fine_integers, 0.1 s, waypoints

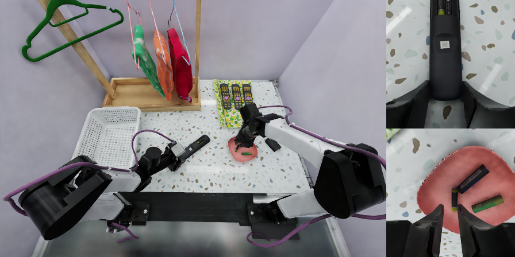R 302 -206 47, 25 -7 -97, -49 -87 -6, 19. L 238 86 19, 54 -71 -45, -79 -61 1, 47. Camera 29 26 703, 47 0 -88, 1 -100 0
30162,-20627,4653,30028,-8090,4076,1856,23822,8569,1878,21001,-10310,12864,4654

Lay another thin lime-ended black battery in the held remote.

29820,-20564,3424,29863,-8112,3653,1856,23810,8562,1878,21019,-10341,12871,45
